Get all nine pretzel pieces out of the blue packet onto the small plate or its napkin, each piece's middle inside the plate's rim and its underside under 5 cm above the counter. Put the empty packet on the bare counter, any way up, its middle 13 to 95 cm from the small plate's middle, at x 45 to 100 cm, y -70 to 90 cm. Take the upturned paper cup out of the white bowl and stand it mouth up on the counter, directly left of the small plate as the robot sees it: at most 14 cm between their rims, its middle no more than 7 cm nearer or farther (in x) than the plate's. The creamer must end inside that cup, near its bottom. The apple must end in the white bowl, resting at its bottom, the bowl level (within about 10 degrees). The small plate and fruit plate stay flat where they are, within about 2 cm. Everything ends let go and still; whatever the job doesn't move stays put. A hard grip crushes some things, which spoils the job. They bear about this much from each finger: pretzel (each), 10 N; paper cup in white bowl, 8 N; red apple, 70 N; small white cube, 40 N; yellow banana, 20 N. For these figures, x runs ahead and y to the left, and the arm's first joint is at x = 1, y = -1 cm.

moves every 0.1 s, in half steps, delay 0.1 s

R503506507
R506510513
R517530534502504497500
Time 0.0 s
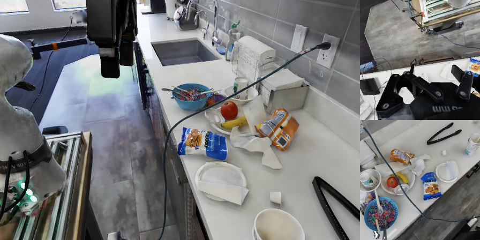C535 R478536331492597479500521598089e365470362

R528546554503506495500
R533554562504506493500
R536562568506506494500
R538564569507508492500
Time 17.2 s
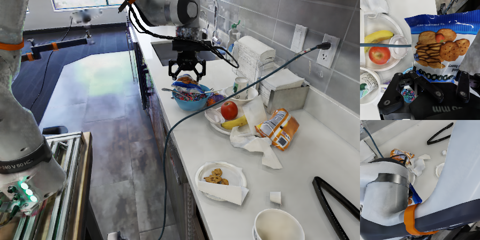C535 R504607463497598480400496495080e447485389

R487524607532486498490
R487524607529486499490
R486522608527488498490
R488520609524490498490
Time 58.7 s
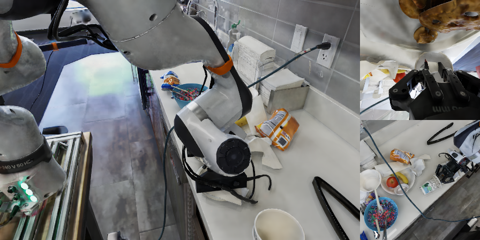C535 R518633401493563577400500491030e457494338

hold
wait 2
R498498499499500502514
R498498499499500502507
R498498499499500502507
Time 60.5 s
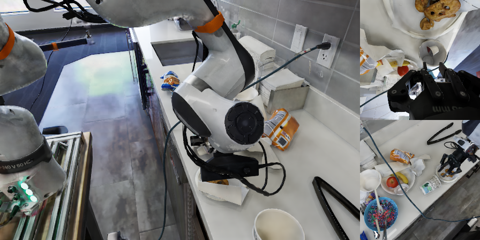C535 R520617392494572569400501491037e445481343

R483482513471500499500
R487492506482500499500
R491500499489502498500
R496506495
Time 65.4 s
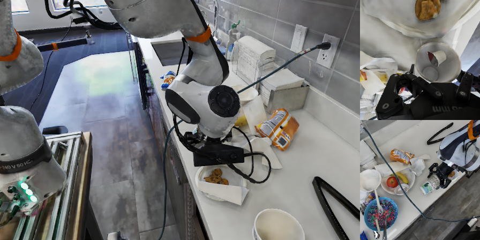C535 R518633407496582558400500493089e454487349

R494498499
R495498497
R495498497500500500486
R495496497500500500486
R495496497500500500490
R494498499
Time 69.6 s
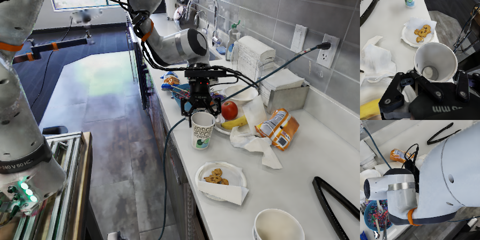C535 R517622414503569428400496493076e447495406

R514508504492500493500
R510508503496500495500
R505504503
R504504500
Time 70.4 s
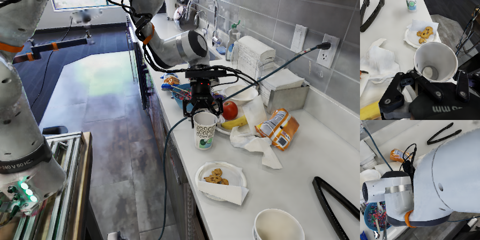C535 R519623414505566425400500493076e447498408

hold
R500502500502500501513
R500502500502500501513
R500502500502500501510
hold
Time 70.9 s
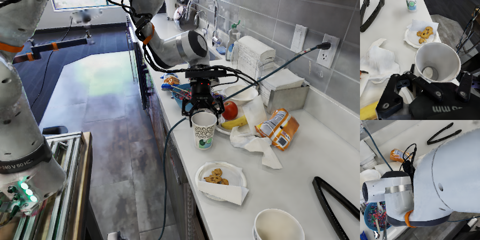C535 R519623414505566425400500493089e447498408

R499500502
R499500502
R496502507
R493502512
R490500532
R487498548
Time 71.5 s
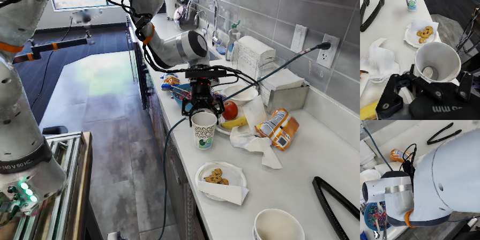C535 R518623415505566425400500493089e447498409

R488474567
R485450575
R486416573498506499500
R488394570501508498500
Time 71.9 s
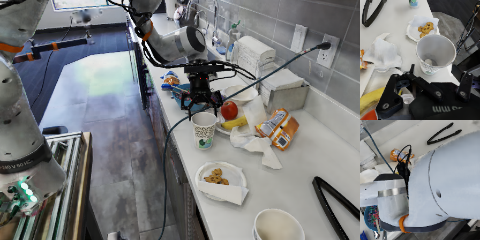C535 R518620423507568427400501492089e447498409

R495396562509516493500
R500404554516522489500
R506424548523530481500
R508438545525536478500
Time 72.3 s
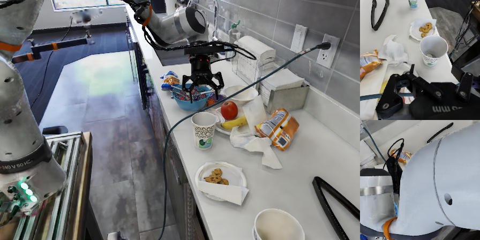C535 R520608434507572431400507497089e444496409

R511450544529538475500
R516458547532538475500
R519462549534538474500
R519462549535538472500
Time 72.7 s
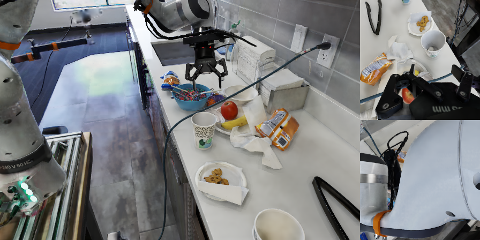C535 R524601441506580441403519516089e443492407

R518462551535538472500
R518462551535536472500
R519468554531532476500
R520476556526528480500
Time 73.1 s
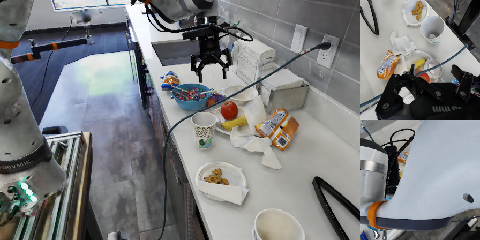C535 R529596449509588454411528536089e442490404

R526492565519520488500
R537506574511514493500
R544518582507508497500
R550532588502506501500
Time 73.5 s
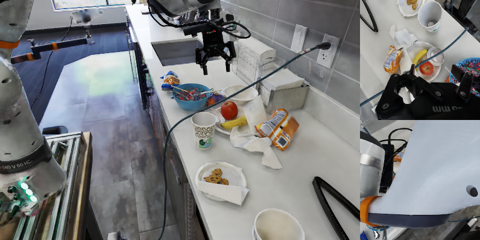C535 R534593457513592462417531546089e443491405

R547538589
R540548573497504505500
R533556557497502505500
R521562531497502505500
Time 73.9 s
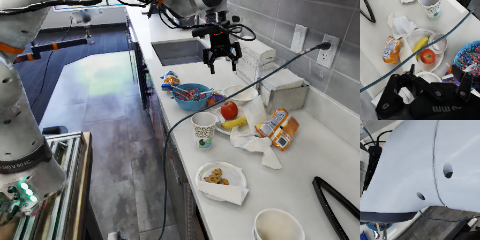C535 R542597467514592464418531548089e449503411

R510558511497502505500
R502550497497500505500
R498538492
R499530495
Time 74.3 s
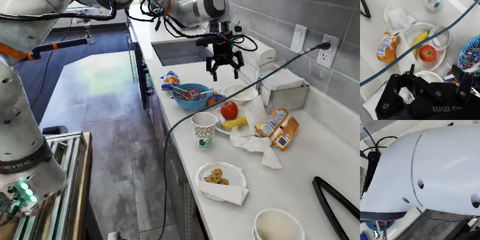C535 R545606468513592462418531548089e452511414

R499524497
R498524496
R497520498
R495520497
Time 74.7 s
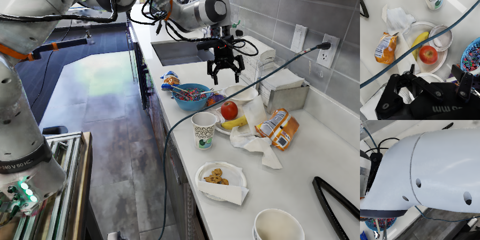C535 R545609467513592462418531548089e453512414

R493520496
R493522496
R493518496
R492514498
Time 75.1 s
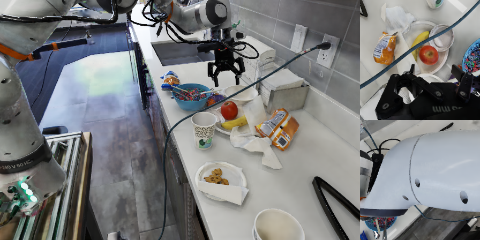C535 R546611467513592462418531548089e453513414

R491510499
R491508499
R491506499
R491504499
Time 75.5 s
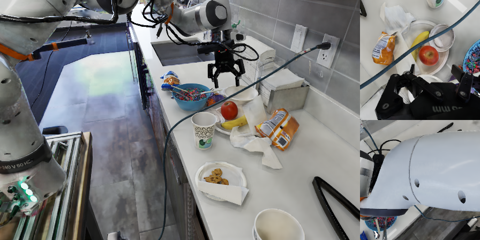C535 R546613466512592462418531548089e453513414

R493500500
R495496501
R496494502
R497494501
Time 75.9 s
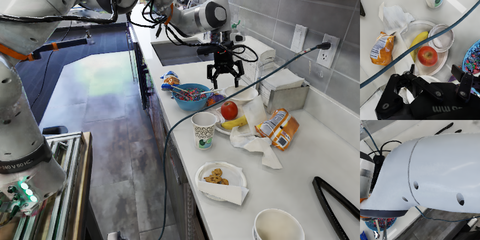C535 R545614466512592462418530548089e453513415

R498494499
R499496497
R499496497
hold
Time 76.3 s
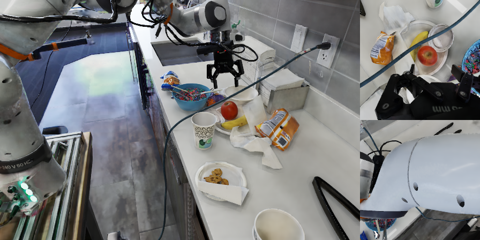C535 R545613466512592462418531548089e453513415

hold
hold
hold
hold
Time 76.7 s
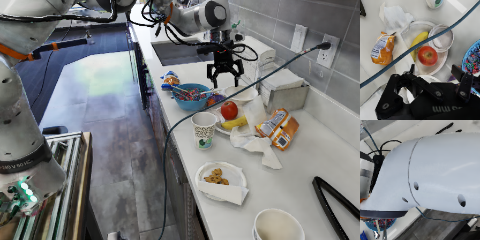C535 R545613466512592462418530548089e453513415

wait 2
R506528490499500502491
R511554478498498503491
R516572473500496504493
R521584473
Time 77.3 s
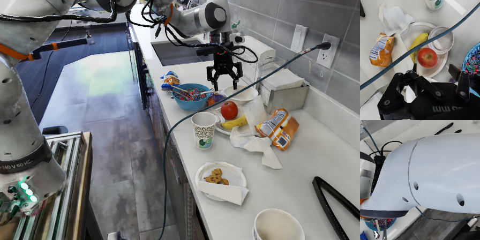C535 R544615464511592462417530547079e453513415

R523582477
R520570482
R519558488
R517546491
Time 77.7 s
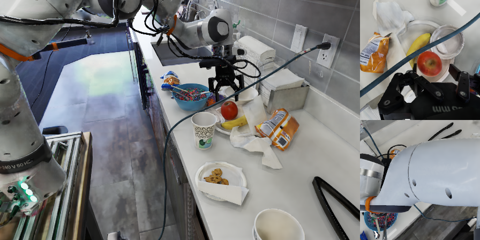C535 R546626460510592462416528547080e455517414

R515538495
R514530499
R514526499
R514528499
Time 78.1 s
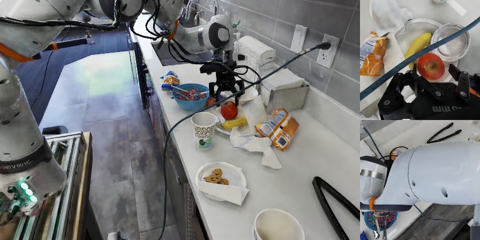C535 R546630458510592462416528547080e456518414

R514530497
R515532495
R515530495
R514524499
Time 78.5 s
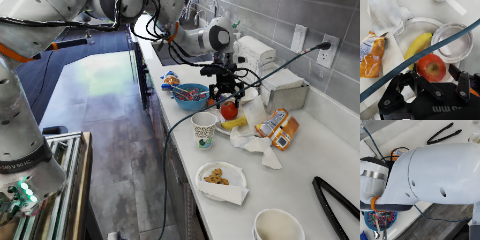C535 R547632457510592462416528547080e457519414

R513518501
R512514503
R511514504
R511514504
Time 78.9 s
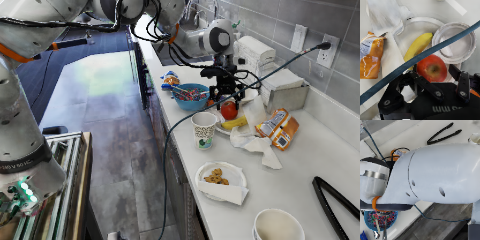C535 R547633457510592462416528547080e457519414

R512512503
R511510502
R511504502
R510500503
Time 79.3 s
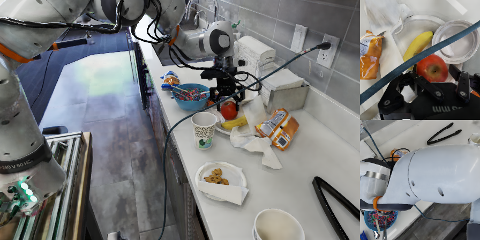C535 R547635457510592462416528547080e457520414

R507498504
R503498502
hold
hold
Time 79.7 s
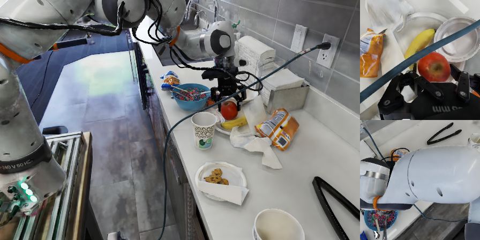C535 R549635458511592463416529546080e458521414

R496498500
R496498500
R496498500
R496498500
R497498498
R497498498
R497498498
R497498498
R497498498497500501460
R499498497498498499460
R498498499500498500460
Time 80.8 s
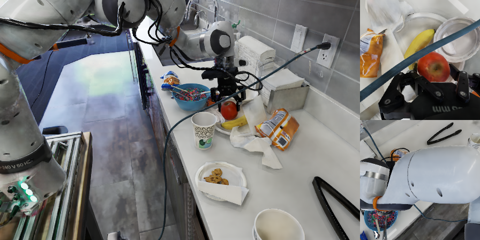C535 R549635458511592462416529546072e458522414

R498500499500500500460
R499492502500500500460
R500484507500500500460
R502456520500498500490
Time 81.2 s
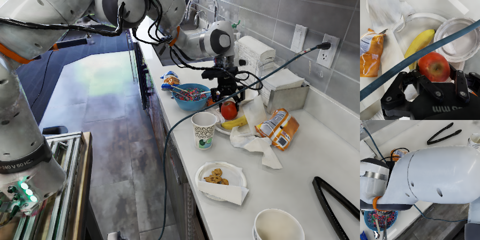C535 R549635458511592462416529546068e458522414

R501428533500494500490
R498406546499484502490
R494394552499472502490
R492404551498460503490
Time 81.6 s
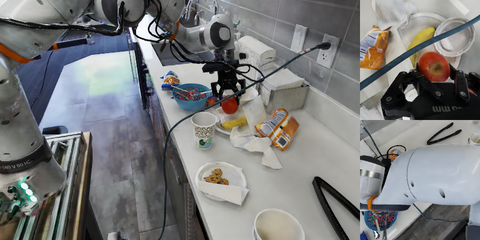C535 R549627462512592463414529542068e457520414

R492420544498452503490
R498444534497448505490
R506464525497446505490
R511478521498446503490
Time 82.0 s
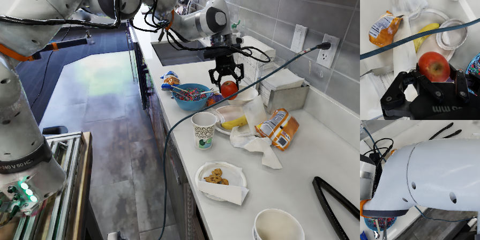C535 R549617470518592465406527521068e454516415

R517486522501444503490
R519488523502442504490
R522486522502442504490
R522484522502442504490
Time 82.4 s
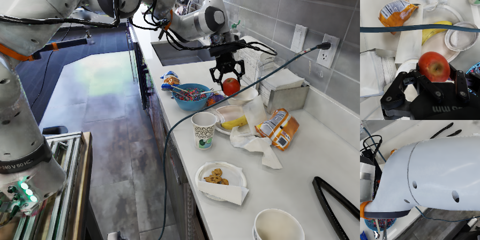C535 R552615473525592469403524494068e454515414

R521482524502442504490
R520482526504442505490
R520482526504442505490
R520482526504442505490
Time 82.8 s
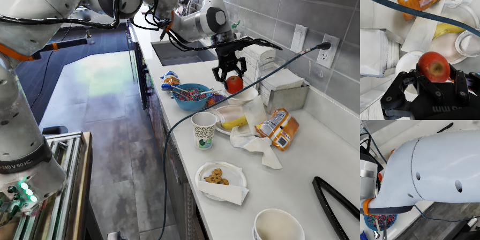C535 R556615477530593477408521467068e456514413

R520482526503442502490
R520484526503442502490
R518484527503442502490
R517484526502444504490
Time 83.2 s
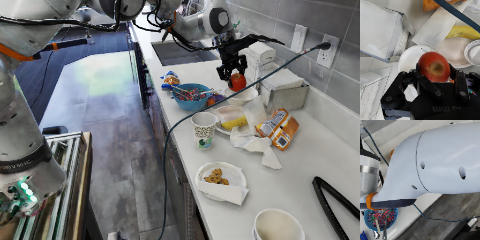C535 R559613480532593485420518442068e457514410

R517486526503450502490
R516488524503458502490
R516488524504462500490
R518490525506464501490
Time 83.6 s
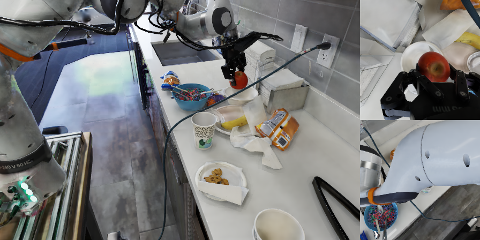C535 R561612483532594492436515425068e459514408

R520492526507466500490
R521494524507472500490
R519496523507476500490
R515498521507484500490
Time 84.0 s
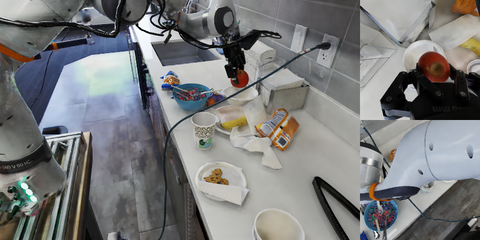C535 R562611484531595496448514416068e460514406

R513498522508490498490
R512498519508494498490
R510498518507496497490
R510498518507498497490
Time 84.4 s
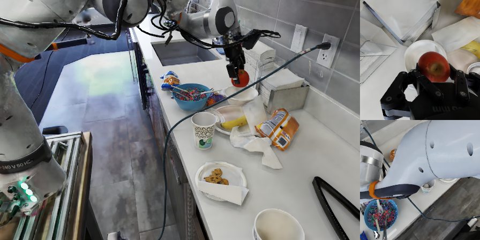C535 R563611484531595498452513413068e461515406

R511498516507498497490
R508500514507498497490
R505500510
R502500504
